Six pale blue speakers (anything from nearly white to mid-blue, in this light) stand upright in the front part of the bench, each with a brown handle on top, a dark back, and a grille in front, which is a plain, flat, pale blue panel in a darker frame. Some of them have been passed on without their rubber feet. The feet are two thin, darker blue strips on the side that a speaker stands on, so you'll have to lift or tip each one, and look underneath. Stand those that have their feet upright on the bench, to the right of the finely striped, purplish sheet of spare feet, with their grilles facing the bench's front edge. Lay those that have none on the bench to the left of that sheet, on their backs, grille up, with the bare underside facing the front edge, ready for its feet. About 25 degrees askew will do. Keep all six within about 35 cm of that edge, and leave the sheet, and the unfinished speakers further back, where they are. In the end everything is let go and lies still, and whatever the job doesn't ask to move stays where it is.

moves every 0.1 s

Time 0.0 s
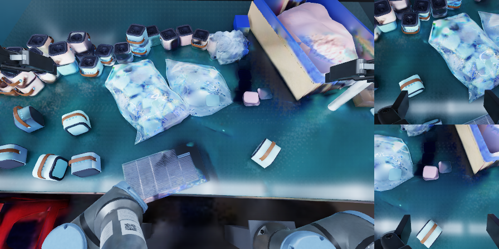C563 R591586324499588548600501501088 L413586330500587549600501497087

R499506498499502501500 L499507497499503502500
R497513497497503502500 L498513494497506503500
R494529493494508503500 L495530485494514507500
R491541490491511505500 L494541479491520510500
R487558485487516506500 L491558471488529513500
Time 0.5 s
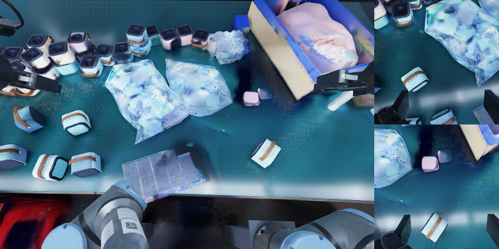C563 R588597321499591541599505490088 L411598325501591542597509478087

R486565483486518507500 L491564467486533514500
R484572481484520506500 L489570464485536512500
R484572481485520506500 L490570465485537511500
R484571482484521505500 L489570465485537509500
R484571482485521504500 L489569465485538508500
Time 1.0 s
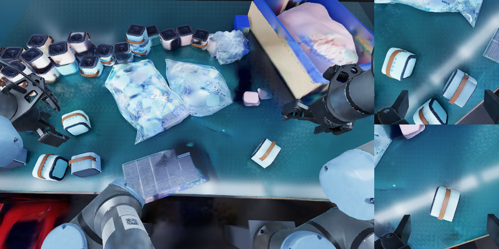C563 R582629313500598518591508458088 L406629309501598519567513427087

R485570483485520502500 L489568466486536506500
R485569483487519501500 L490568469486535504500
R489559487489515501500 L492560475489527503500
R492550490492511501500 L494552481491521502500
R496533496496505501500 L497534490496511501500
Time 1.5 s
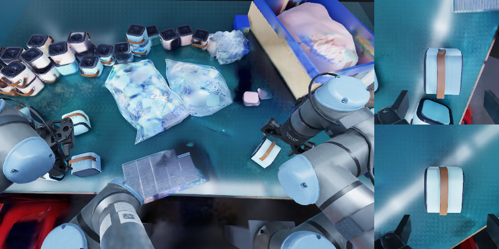C563 R576656307500600501578501437088 L403656297500600501527501404087

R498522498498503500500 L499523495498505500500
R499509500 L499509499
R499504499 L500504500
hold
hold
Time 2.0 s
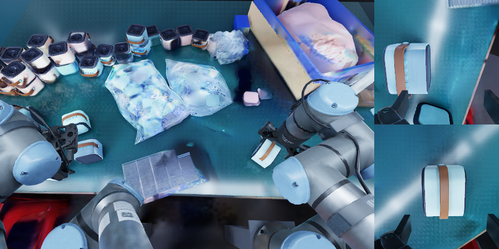C563 R576660307500600500577500436088 L402660296500600500525500403087

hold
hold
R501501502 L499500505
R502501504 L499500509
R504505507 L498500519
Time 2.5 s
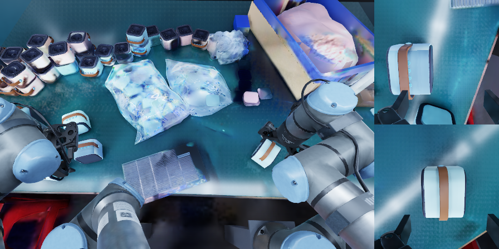C563 R577661307500600500577500436088 L402660298500600500525500403087

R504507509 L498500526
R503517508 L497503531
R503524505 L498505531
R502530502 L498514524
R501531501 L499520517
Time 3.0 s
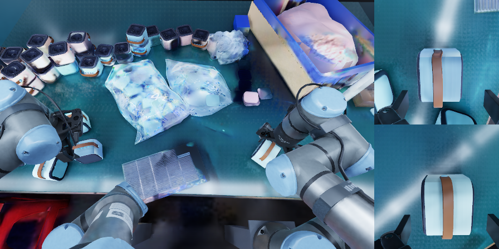C563 R578670310500600500577500436088 L401663310500600500525500403087

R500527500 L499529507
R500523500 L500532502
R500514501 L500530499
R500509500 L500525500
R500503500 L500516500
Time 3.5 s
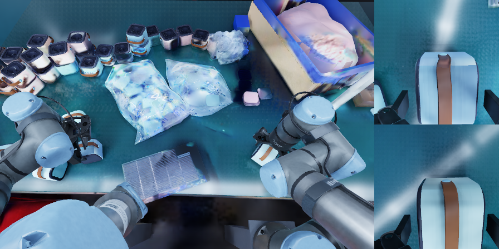C563 R578677310500600500577500436088 L401676311500600500525500403087

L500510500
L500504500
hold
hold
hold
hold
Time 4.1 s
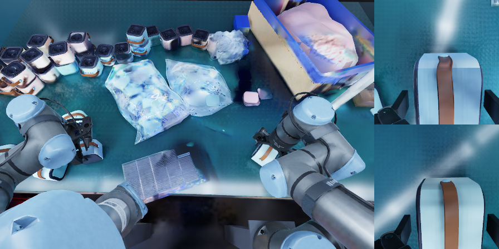C563 R578678310500600500577500436088 L401677311500600500525500403087

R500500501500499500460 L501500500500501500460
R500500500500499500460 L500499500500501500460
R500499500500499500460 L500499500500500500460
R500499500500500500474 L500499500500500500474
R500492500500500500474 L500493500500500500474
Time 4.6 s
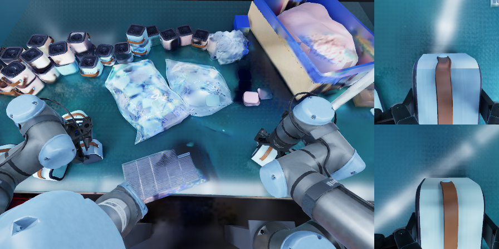C563 R578677310500600500577500436071 L401677311500600500525500403071

R500486501500500500474 L500487500500500500474
R499467504497497504490 L503473502497497498490
R498454505493495507490 L506465504494495495490
R495436511485489516490 L514454509486490490490
R493430513480486521490 L520451512480487487490
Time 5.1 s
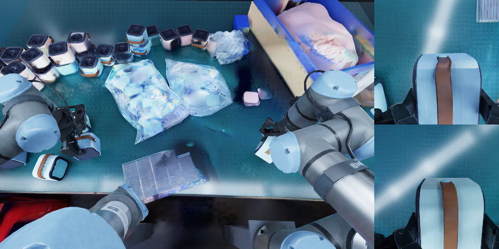C563 R577659312489598487582502443071 L405663313509599489532487406071

R491424518476482529490 L528449516471482484490
R491425518476481532490 L531451517467480483490
R491424520476481536490 L533452518463480484490
R491424520477483538490 L532452519463481485490
R491424520479486540490 L532452519461483488490
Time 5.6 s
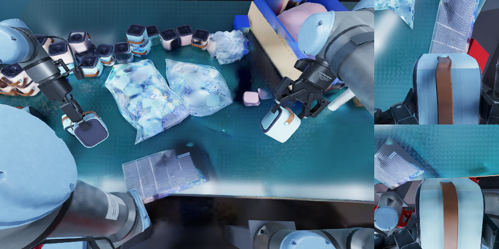C563 R573625320452569446587531462071 L419641321540575448546434440071

R491424520480488541490 L532452519460484489490
R492430519482490538490 L532452519458487490490
R493436518484492535490 L532452520458489491490
R496455512489495525490 L528456518462492493490
R497469509493498517490 L525461516466494494490
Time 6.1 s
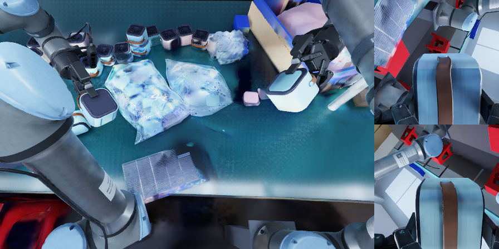C563 R569597328436522427567564461071 L433619329560527424542409501071

R499487503497499507490 L517473511476497496490
R500494502499500503490 L512482508483498497490
R500500500 L505493504493500499490
L502497502497500499490
hold
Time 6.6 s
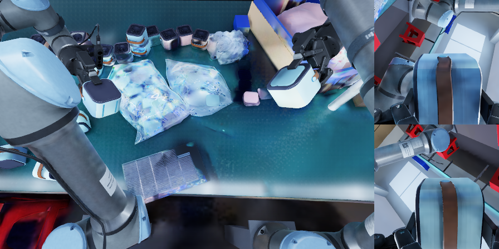C563 R569595328435518426564566460071 L436613332562510422538410519071

hold
hold
L506503497499499504490
L512506495499499508490
L529514488499496519490
L540518484499495526490
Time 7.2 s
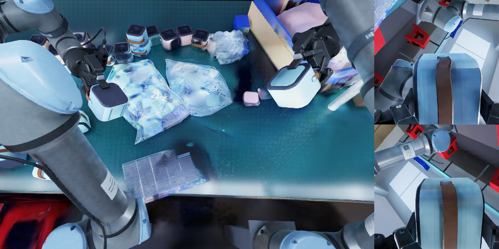C563 R569595328435518426564566460071 L443617329562518424550416521071

L555525478499491536490
L561529476499490540490
L567532473499485543490
L567531473500483542490
L566531474501479541490
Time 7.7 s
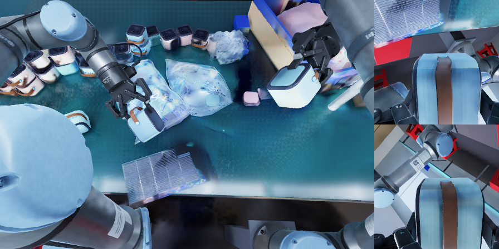C563 R569595328435518426564566460071 L471630318553555435584461537071

L566531474502478540490
L566532474504475538490
L566531474505473536490
L566531474507470534490
L566531474508469532490
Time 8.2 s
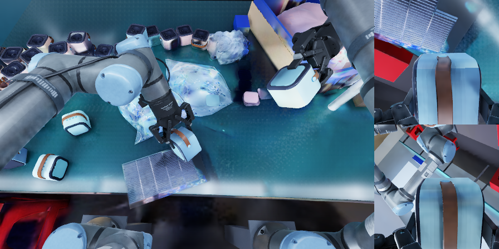C563 R569595328435518426564566460071 L500645306534585459571505570071

L566531473510467529490
L566531474511466528490
L564531474513465525490
L564532475514465523490
L554535479514470518490
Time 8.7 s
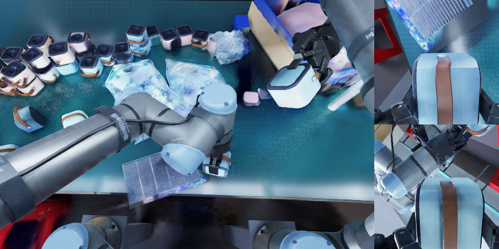C563 R569595328435518426564566460071 L529659295509599489522508597071

L545537483512476514490
L527538490508485508490
L517536494505491504490
L505528499502497501490
L502522499
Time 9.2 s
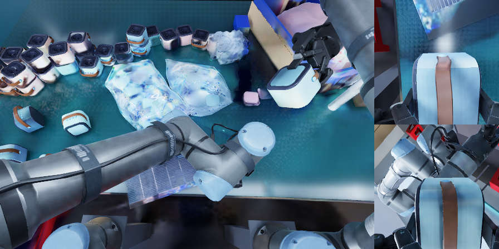C563 R569595328435518426564566460071 L539674291500600500503500600071

L500512500
L500508500
L500502500
hold
hold
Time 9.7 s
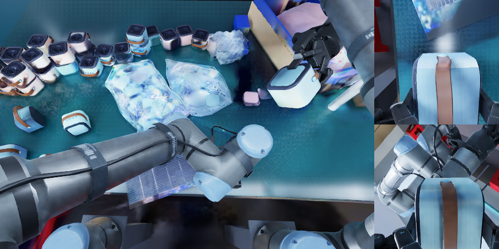C563 R569595328435518426564566460071 L539677291500600500503500600071

hold
L500500500500500500517
L500500500500500500517
L500494500500500500517
L500488500500500500511
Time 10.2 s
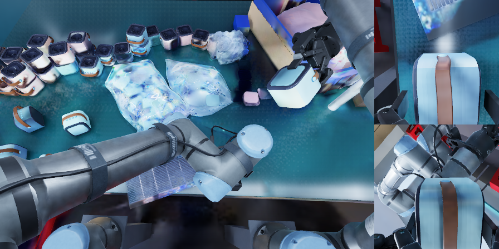C563 R569595328435518426564566460071 L539676291500600500503500600088

L498473500
L495463500500499500500
R493503500501499501490 L482458501500495500500
R486506499503497502490 L469461501500491500500
R468514498506494504490 L448474502500486500500
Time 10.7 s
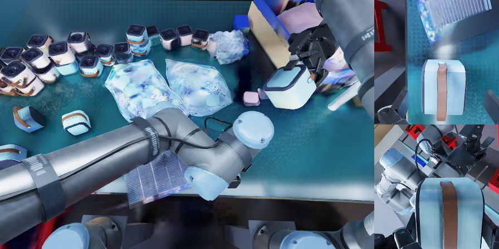C563 R566596328436519425564568463071 L531661291500600500496500600087

R455520497509492505490 L435485501500483500500
R438527496511489507490 L424494501500481500500
R431530495513487508490 L423495501500480500500
R426532495513485509490 L421497501500480500500
R426532495513485509490 L421498501500480500500
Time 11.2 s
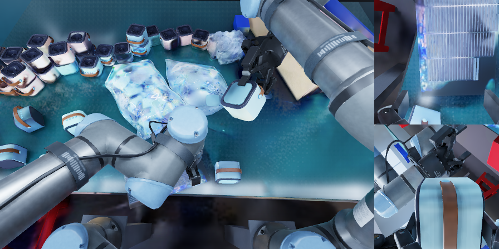C563 R537608327449527418560579488071 L498658291500600500467500594087

R426532495512485509490 L421497500500480500500
R426533495511485510490 L421497501500480500500
R426533495510484510490 L421497501500480500500
R425533496510484510490 L421498501500480500500
R425533496510484510490 L422497500500480500500
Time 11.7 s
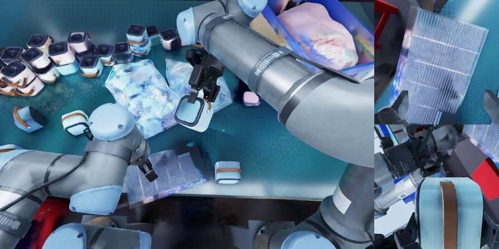C563 R507621325463534413548587513071 L466657292500600500442500581087

R425533496509484510490 L421498500500480500500
R425533496508483510490 L421498500500480500500
R425533496508483510490 L421498501500480500500
R426533496508483511490 L421497500500480500500
R426533496507482511490 L421497500500480500500
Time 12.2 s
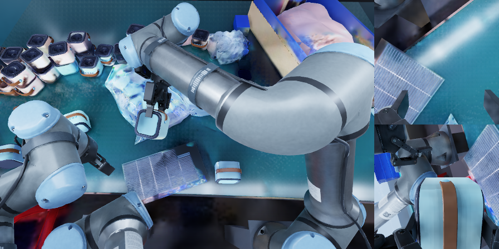C563 R470637323482542411525589537071 L426656293500600500417500556087

R426533495506482511490 L421498500500480500500
R426534494505483510490 L421497501500480500500
R429535487504486508490 L421497501500480500500
R431535482503488506490 L421497501500480500500
R436536471502493504490 L424500501500481500500
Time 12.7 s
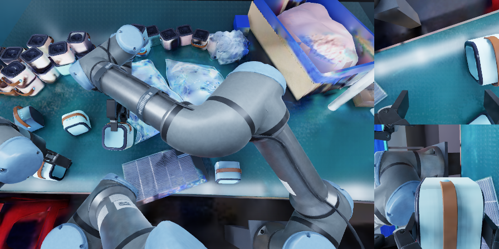C563 R438652317497547412503588547071 L391655293500600500404500528087

R438536466501496502490 L428503501500482499500
R450539461 L444508500500485499500
R458541463 L456512500500488500500
R475538470 L477513500500494500500
R484536476 L488512500500497500500
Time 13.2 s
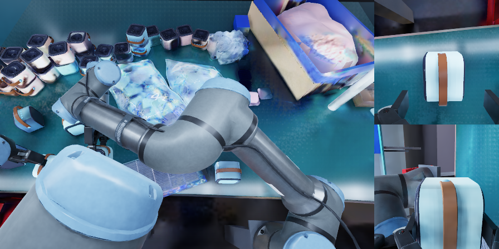C563 R419668302498547412501588547071 L370659294500600500401500510087

R495529485 L498507500
R498524490 L499504500
R500514497
R499510499
R499505500
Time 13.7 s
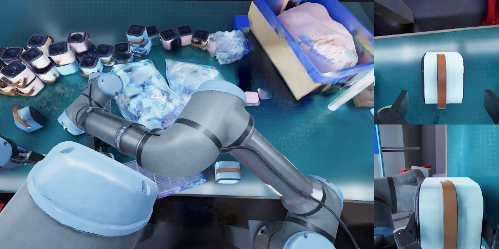C563 R418676299498547412501588547071 L369660294500600500400500510087

R499503500
hold
hold
R499501500500500500517 L500503501
R499500500500500500517 L501506502
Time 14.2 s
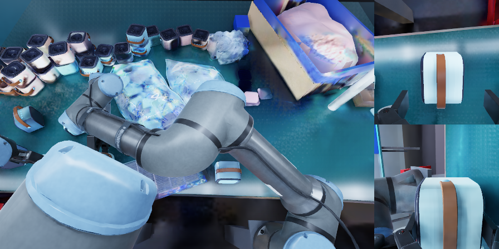C563 R418676299498547412501588547074 L369661294500600500400500509087

R500500502500500500517 L502515504
R500500504500500500511 L503522504
R500499512 L502530504
R501497518 L502533503
R502491526 L501530502
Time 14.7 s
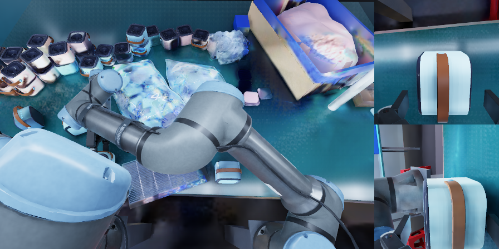C563 R418675303498547412501588547088 L370672295500600500400500509087

R503486530 L502525500
R506472530 L501515500
R511462526 L501510500
R515444517 L500504500
R516433511 L501502500
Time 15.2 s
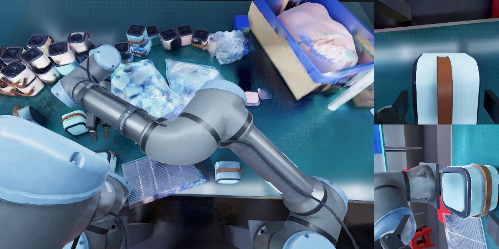C563 R421659314498547412501588547088 L370677296500600500400500509087

R512429505
R508434503
R504452502
R503466501
R501485501
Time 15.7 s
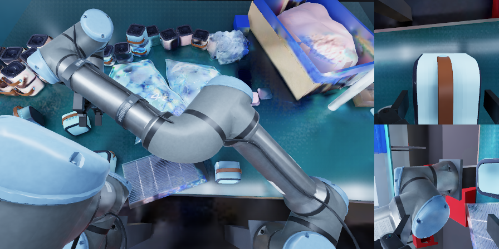C563 R424636315498547412501588547088 L370677296500600500400500509087

R501494501
hold
hold
hold
hold
R508499501 L500500500500500500460
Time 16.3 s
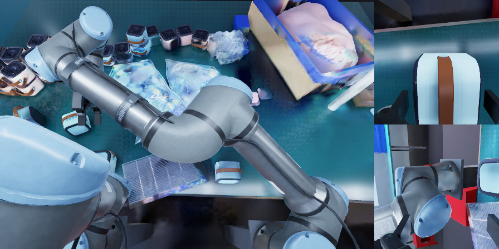C563 R424635315498547412501588547088 L370677296500600500400500509087

R515498501502500500500 L500500500500500500460
R533495502505500500500 L500500500500500500460
R546493502508500500500 L500500500500500500474
R564491503510500500500 L500494500500500500474
R573490503512500500500 L500487500500500500474
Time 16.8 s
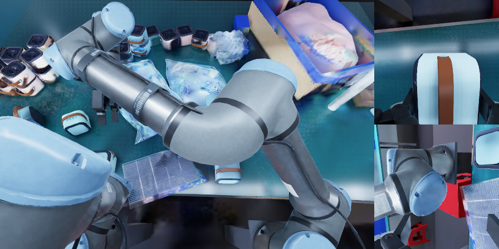C563 R440634316498554416501584554088 L370677295500600500400500509071

R579490504512500500500 L506472504497500498490
R579489504512500500500 L513463507493500495490
R578490504512500500500 L528453516485499489490
R578490504513500500500 L539450521480499485490
R579490504513500500500 L551449529474499480490
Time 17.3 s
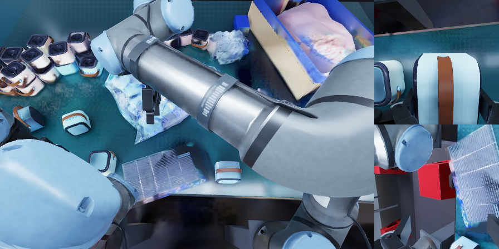C563 R479629317499571429501571571088 L381658301515597481402517507071

R579490504512500500500 L556452530472499478490
R578490504512500500500 L559454533470499476490
R578490504512500500500 L559454533470499476490
R578490504513500500500 L559453533470500477490
R579490504512500500500 L559453533470500477490
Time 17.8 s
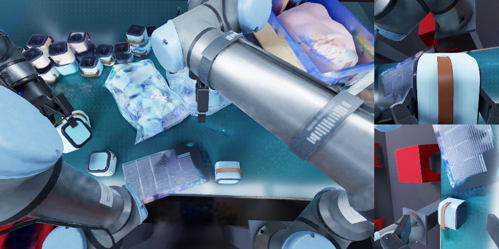C563 R515625319499583444501556583088 L408636315546566441414551490071

R579490504512500500500 L559452534471500477490
R579490504512500500500 L558453534470499477490
R578490504513500500500 L553457531473499479490
R578490504513500500500 L547462528475500481490
R578490505512500500500 L533473520483500487490
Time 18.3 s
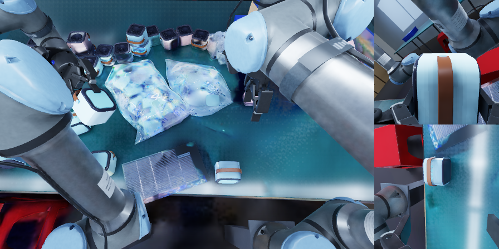C563 R550620321499592462501538592088 L432616329561519423434566464071

R579490504512500500500 L522482514488500491490
R579490504512500500500 L509493506495500496490
R579490504513500500500 L504498503498500498490
R579490505512500500500
R579491504512501500500
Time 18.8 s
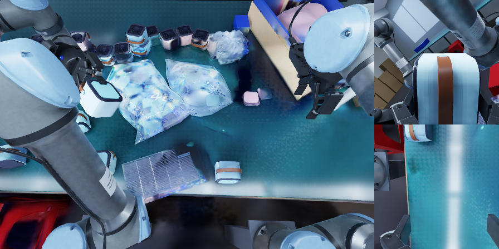C563 R586616322499598480502520598088 L436613331562510422438567459071

R578491504512501500500
R578491503512500499500
R570491504511500499500
R562492503510500500500
R543494502507500500500
